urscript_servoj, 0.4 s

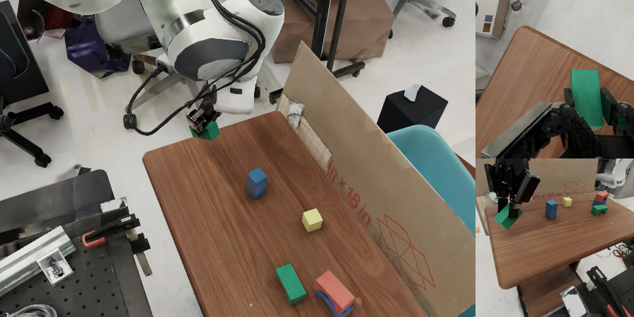R joints 12 34 10 -108 18 133 67, 541 275 82, -23 27 -93, 86 51 -7, 29. Camera 373 -326 727, 24 59 -77, 93 -38 0
servoj([0.2034, 0.5969, 0.1687, -1.8787, 0.3128, 2.3156, 1.1630])
rq_move(167)

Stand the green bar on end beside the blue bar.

servoj([0.5899, 0.5444, -0.1445, -1.9145, -0.2033, 2.3356, 1.8309])
rq_move(254)
